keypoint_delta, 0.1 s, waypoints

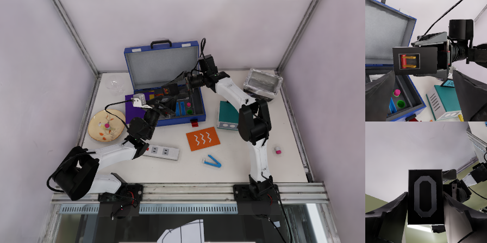R -66 701 573, -97 24 -7, 24 79 -57, 46. L -89 690 519, 32 -26 91, 75 -52 -41, 84. Camera 962, -2 86 50, 100 3 0

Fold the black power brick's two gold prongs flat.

R500501501511535472489463524 L526481492484506513480494496
